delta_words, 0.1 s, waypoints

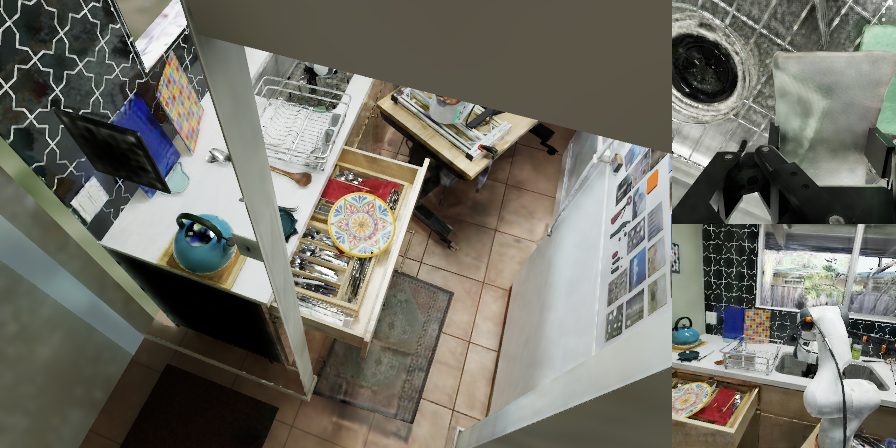R -137 1583 1696, -17 99 4, 19 7 -98, 63. Camera 1693, -1 86 51, 100 1 0

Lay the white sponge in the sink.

R left 13 down 37 away 12 ccw 1 tipleft 2 close 23
